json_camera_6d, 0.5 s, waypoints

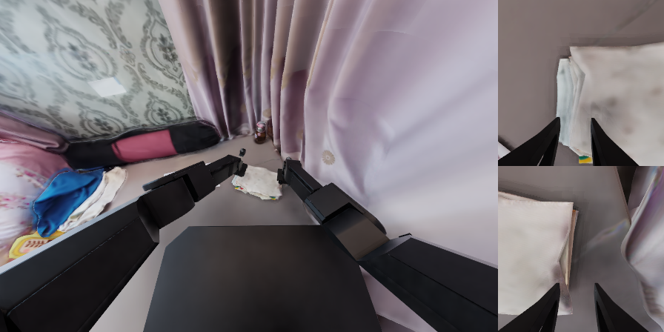R 192 95 750, 3 55 83, 98 13 -12, 34. L -54 33 795, 11 29 95, 93 30 -20, 31. Base. Camera 757, -1 -53 -85
{"right": {"position": [0.192, 0.095, 0.750], "rotation": [0.176, -0.825, 0.538, 0.984, 0.130, -0.122], "gripper": 0.034}, "left": {"position": [-0.054, 0.033, 0.795], "rotation": [0.348, -0.907, 0.238, 0.931, 0.304, -0.204], "gripper": 0.031}, "base": [0.000, 0.000, 0.000]}

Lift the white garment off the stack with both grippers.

{"right": {"position": [0.192, 0.102, 0.758], "rotation": [0.176, -0.825, 0.538, 0.984, 0.130, -0.122], "gripper": 0.034}, "left": {"position": [-0.053, 0.044, 0.807], "rotation": [0.353, -0.903, 0.243, 0.929, 0.307, -0.209], "gripper": 0.032}, "base": [0.000, 0.000, 0.001]}
